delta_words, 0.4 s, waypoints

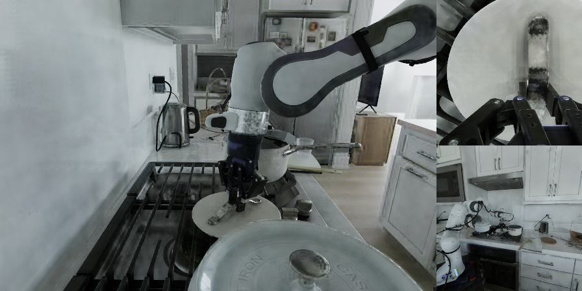R 47 313 538, -9 99 -8, 63 -1 -77, 21. Camera 391, 0 31 95, 100 -1 0

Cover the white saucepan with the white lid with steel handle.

R right 18 up 141 away 30 cw 3 tipleft 1 close 21
